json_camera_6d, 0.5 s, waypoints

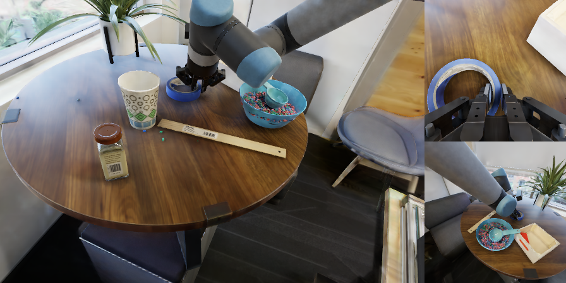R -38 -156 716, -13 30 95, 99 3 13, 14. Camera 395, 11 -73 -67
{"arm": {"position": [-0.038, -0.156, 0.716], "rotation": [-0.009, -0.954, 0.298, 0.991, 0.031, 0.128], "gripper": 0.014}}

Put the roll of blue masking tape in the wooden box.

{"arm": {"position": [-0.032, -0.173, 0.704], "rotation": [-0.009, -0.955, 0.297, 0.991, 0.031, 0.128], "gripper": 0.000}}
